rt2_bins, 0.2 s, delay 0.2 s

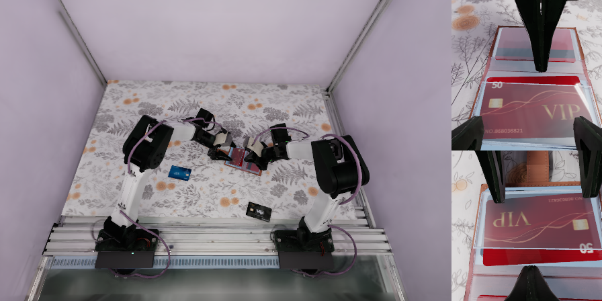R 319 -121 18, 16 68 -72, 95 -30 -7, 0. L 351 -55 21, -24 -86 -45, -96 26 0, 66. Camera -110 4 850, 49 -4 -87, 0 -100 4

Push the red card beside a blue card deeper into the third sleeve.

0 128 128 128 128 128 128 255 128 128 128 128 128 128 77
